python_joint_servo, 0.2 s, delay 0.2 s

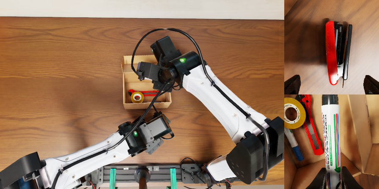R joints 29 100 82 -55 1 -49, 346 -62 148, 27 13 -95, 95 -20 24, 15. L joints -64 86 50 -36 -3 -14, 151 -23 71, 20 -24 -95, -77 -64 0, 70. Camera 64 27 788, 33 -4 -94, -2 -100 3
right.servo_j([0.506, 1.743, 1.437, -0.953, 0.016, -0.860])
right.gripper.move(0.015)
left.servo_j([-1.123, 1.503, 0.866, -0.628, -0.055, -0.238])
left.gripper.move(0.070)

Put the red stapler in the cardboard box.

right.servo_j([0.550, 1.798, 1.491, -0.913, 0.009, -1.001])
right.gripper.move(0.000)
left.servo_j([-1.125, 1.502, 0.866, -0.628, -0.059, -0.240])
